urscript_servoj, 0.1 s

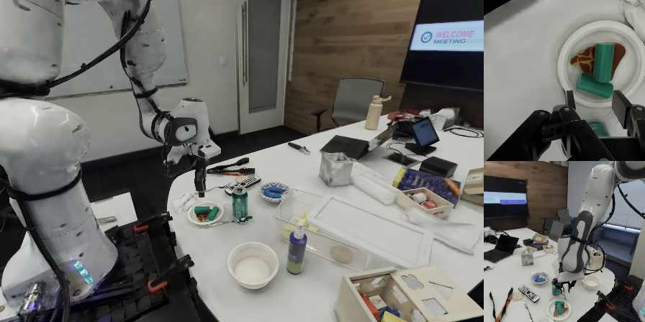R joints 38 24 -7 -148 14 169 46, 375 202 146, -2 -1 -100, 47 88 -2, 43. Camera 136 -516 652, 45 77 -46, 86 -51 -2
servoj([0.6633, 0.4140, -0.1209, -2.5780, 0.2360, 2.9558, 0.7949])
rq_move(130)

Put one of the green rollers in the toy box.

servoj([0.6598, 0.6483, -0.0407, -2.4522, 0.2890, 3.0935, 0.8214])
rq_move(132)
